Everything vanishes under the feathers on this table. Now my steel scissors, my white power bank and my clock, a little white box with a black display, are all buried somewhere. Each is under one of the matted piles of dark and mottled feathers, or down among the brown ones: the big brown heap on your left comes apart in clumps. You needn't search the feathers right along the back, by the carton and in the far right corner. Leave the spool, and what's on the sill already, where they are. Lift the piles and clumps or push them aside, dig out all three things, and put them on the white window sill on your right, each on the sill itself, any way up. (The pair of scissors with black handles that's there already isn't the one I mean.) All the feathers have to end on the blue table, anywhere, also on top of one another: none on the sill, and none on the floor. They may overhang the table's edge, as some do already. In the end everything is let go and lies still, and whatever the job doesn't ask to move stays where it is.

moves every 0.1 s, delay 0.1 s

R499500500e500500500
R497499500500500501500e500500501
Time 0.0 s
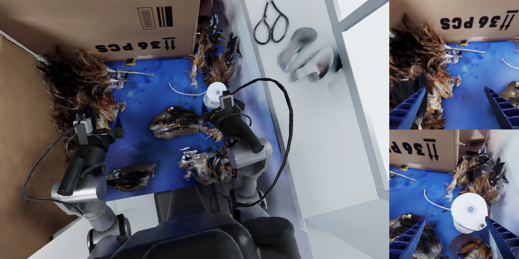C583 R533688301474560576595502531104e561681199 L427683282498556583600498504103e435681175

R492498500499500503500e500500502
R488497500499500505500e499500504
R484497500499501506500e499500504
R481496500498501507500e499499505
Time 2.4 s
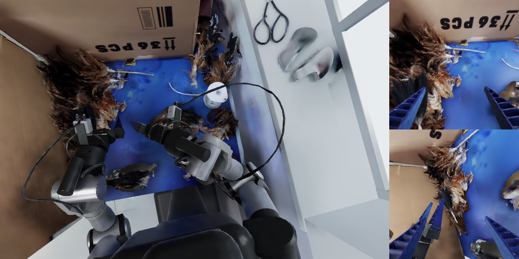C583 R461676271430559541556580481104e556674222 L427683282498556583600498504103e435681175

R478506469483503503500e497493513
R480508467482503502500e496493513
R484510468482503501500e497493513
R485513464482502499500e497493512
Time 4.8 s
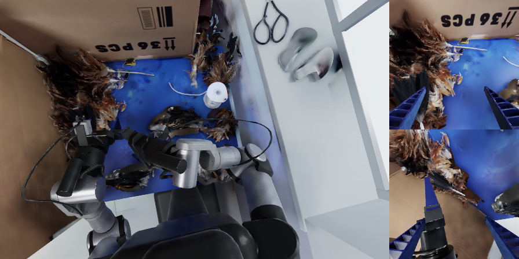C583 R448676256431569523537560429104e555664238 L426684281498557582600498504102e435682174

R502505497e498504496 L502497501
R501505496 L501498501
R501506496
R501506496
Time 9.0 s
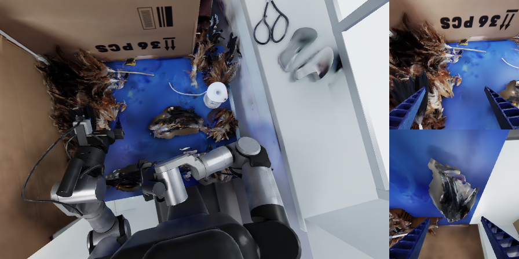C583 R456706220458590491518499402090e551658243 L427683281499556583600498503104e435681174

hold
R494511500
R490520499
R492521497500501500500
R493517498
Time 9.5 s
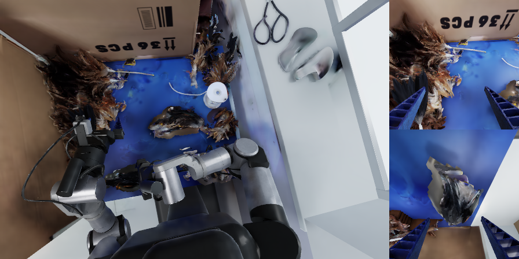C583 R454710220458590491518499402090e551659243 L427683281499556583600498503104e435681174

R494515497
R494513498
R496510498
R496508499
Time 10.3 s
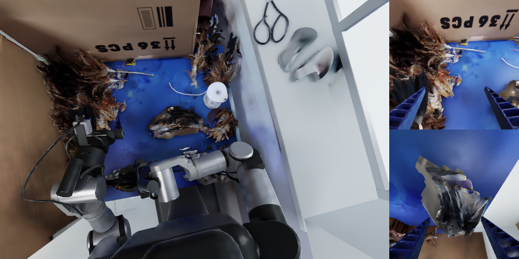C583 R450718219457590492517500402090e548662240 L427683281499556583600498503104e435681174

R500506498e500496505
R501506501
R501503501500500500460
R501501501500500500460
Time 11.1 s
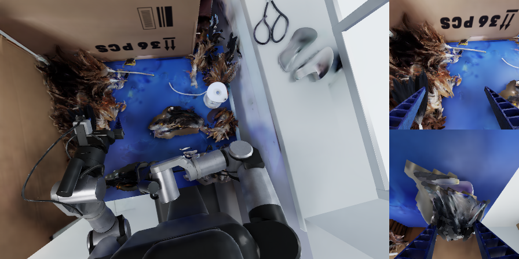C583 R450720219457590493517500402058e548661240 L427683281499556583600498503104e435681174

R500500500
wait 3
R500491510
R501481519
R500486530
R500495531
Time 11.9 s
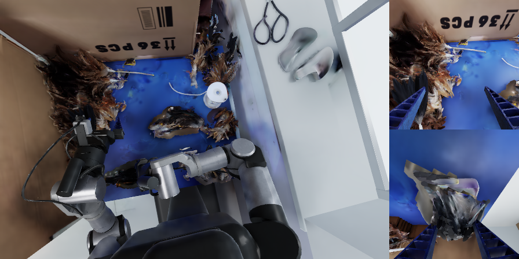C583 R450717222457590492517500402058e549659242 L427683281499556583600498503104e435681174

R501501533
R501501533
R501501533
R501501534
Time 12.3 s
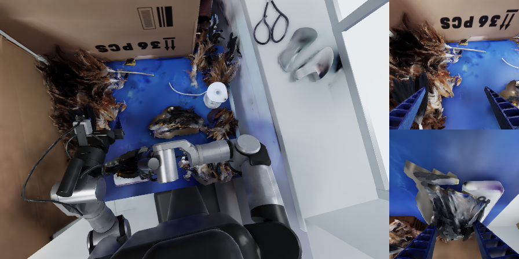C583 R451716235457590492518500402058e551656246 L427683281499556583600498503104e435681174

R500505531
R501509526
R501508518499501500490
R500509510e499505496
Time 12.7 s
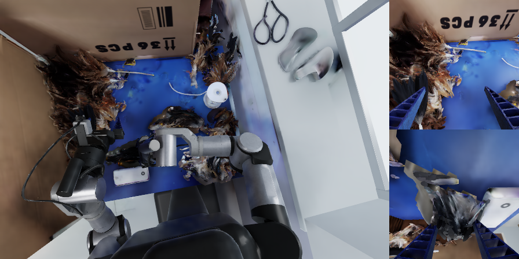C583 R451719245457590492518500402058e551654247 L427683281499556583600498503104e435681174

R500511506
R500511501
R500509502
R500507500
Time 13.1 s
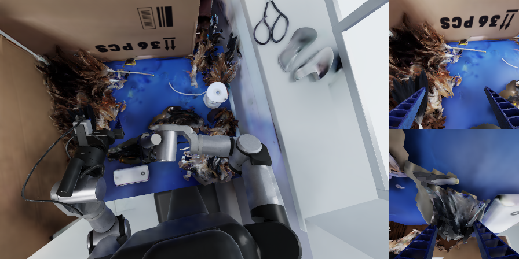C583 R451723249457590492517499401058e551656246 L427683281499556583600498503104e435681174

R500507500
R499505500
R500506500
R499506500
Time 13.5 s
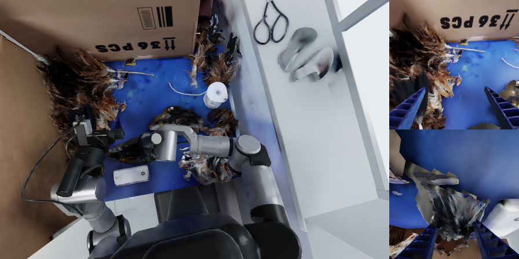C583 R451725249457590492517499401058e550656245 L427683281499556583600498503104e435681174

R500505499
R500502499500500500525
R500501499500500500525
R499500500500500500521
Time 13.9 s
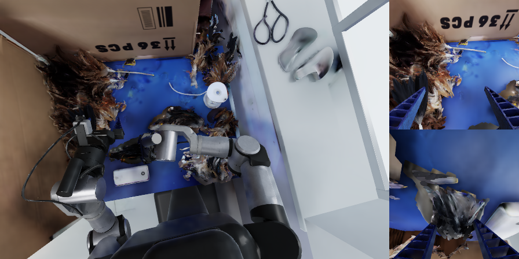C583 R451727249457590492517499401061e550657245 L427683281499556583600498503104e435681174

hold
hold
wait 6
R500479498
R500459496
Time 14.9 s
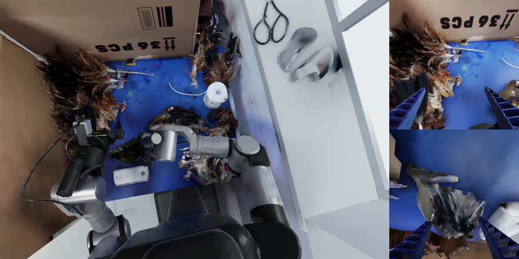C583 R451726248457590492517499401082e550656245 L427683281499556583600498503104e435681174

R497462486501500501506
R497479474501500501506
R498492467500500501508
R497498466500500502505e500514488
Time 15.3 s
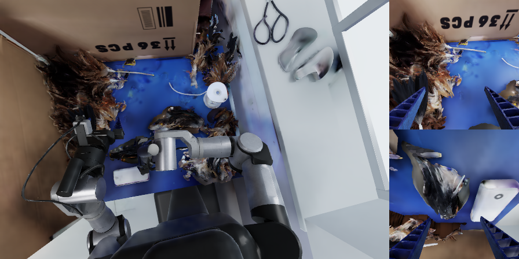C583 R450714242456590493516500401088e551654247 L427683281499556583600498503104e435681174

R499500479e500511491
R499500480499499501505
R499500481500500500505
R499501478
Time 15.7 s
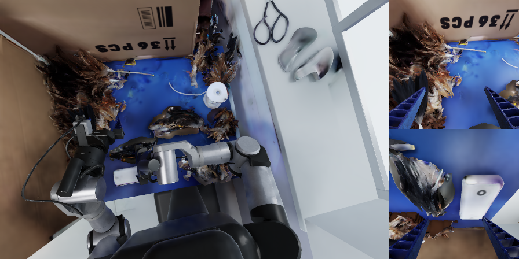C583 R449714233455589493516500401094e551658244 L427683281499556583600498503104e435681174

R499500487
R500500490500500501505
R500500490500501501505
R500500488
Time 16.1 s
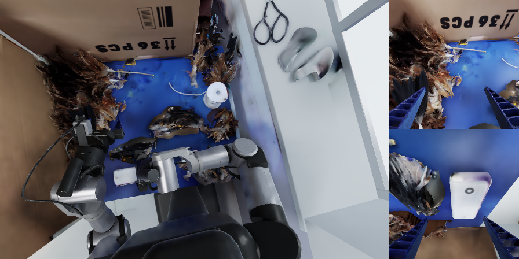C583 R449714227454589493516501401098e550659242 L427683281499556583600498503104e435681174

R499500490
R500500492
R500500493e499497503
R500500493e499497503
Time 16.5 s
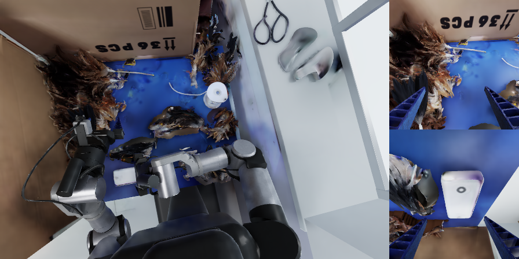C583 R448714224454589493515500401100e549660241 L427683281499556583600498503104e435681174

R500500495
R501500496
R500500497
hold
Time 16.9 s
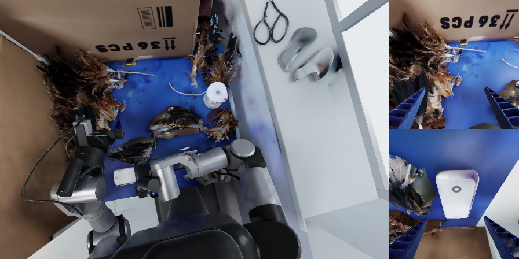C583 R448714222454589493516500401100e548660242 L427683281499556583600498503104e435681174

hold
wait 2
R496511499
R492520498
R494520498
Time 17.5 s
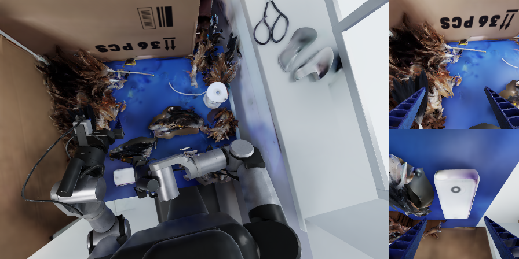C583 R447716222454589493515500401100e548661241 L427683281499556583600498503104e435681174

R495516499
R495514500500500501500
R495513499
R497511500
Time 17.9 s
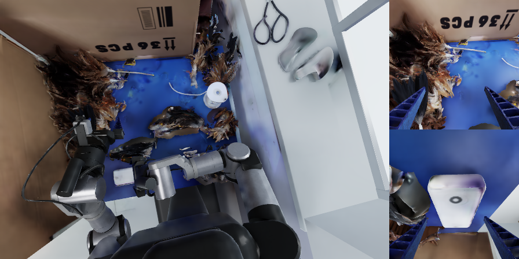C583 R445722221453588493515500401100e546663239 L427683281499556583600498503104e435681174

R497508499
R498506500e497496503
R498505499e497495504
R499504502
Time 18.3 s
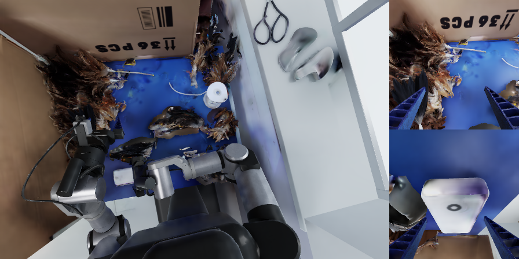C583 R443726220453588493515500401100e545663238 L427683281499556583600498503104e435681174

R500505502
R500505501
R500504500
R500502500499500500460
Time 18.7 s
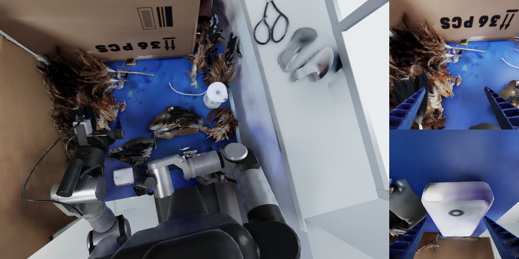C583 R443728221453588493515500401100e545663238 L427683281499556583600498503104e435681174

R500501500500500500460
R500500501500500500460
R499500501500500500460
R500500501500500500460
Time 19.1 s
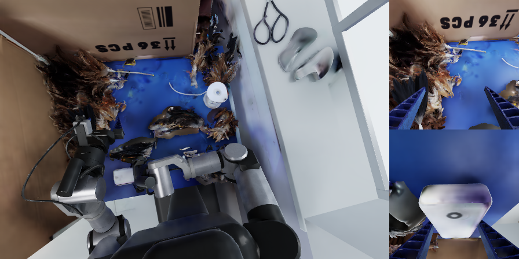C583 R443728221454588493515500401071e545663238 L427683281499556583600498503104e435681174

R500500501500500500460
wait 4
R502477502
R504454502
R514446509501497502490
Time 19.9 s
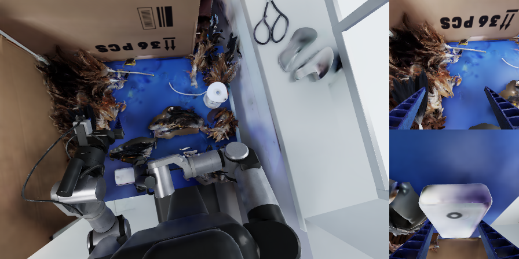C583 R445724221455589492515499401071e547661240 L427683281499556583600498503104e435681174

R528454514500494502490
R539464522501494501490
R538463520501494502490e540485510
R540465521501494501490e541486506
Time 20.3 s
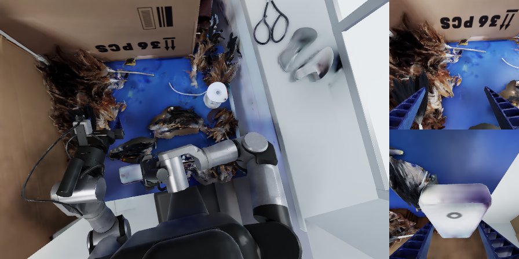C583 R458707227455589489522499403071e558653248 L427683281499556583600498503104e435681174

R539466520500495502490
R540466521501495502490
R541467521501494501490
R536471518501495501490
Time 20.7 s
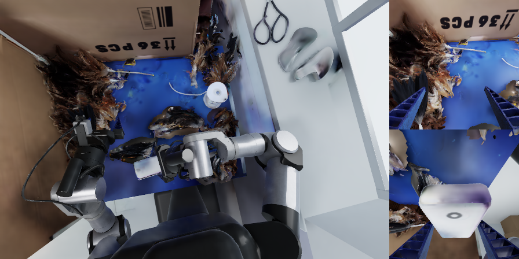C583 R476694235456588485531499405071e574645249 L427683281499556583600498503104e435681174

R531475516501496501490
R528479512500494500490e522488495
R528481512501493500490e518490494
R527482511501491501490
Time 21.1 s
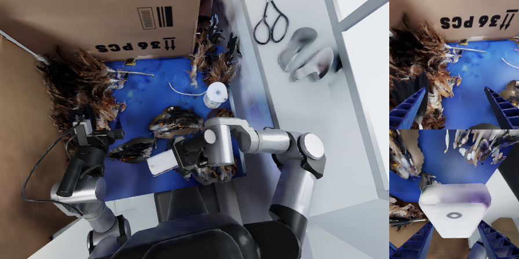C583 R489684241457589481539500408071e586637248 L427683281499556583600498503104e435681174

R529483511500489500490
R529484510500489500490
R529484511501490500490
R530484510501490500490
